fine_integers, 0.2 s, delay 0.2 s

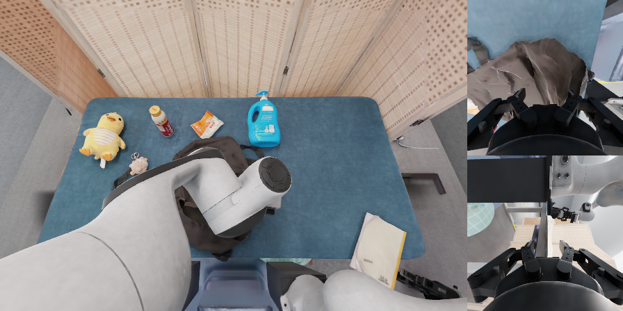R 79 -560 2, 50 87 -2, 2 2 100, 58. L 292 -3 117, 2 25 -97, -100 10 1, 85. Camera 177 -13 767, 40 1 -92, 1 -100 -1
7930,-56032,225,5264,19522,19108,5774,29185,-282,11666,-19810,21834,2593,8496

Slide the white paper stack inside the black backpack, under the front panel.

7870,-55213,170,5227,19527,19102,5800,29185,-282,11666,-19810,21834,2593,8496
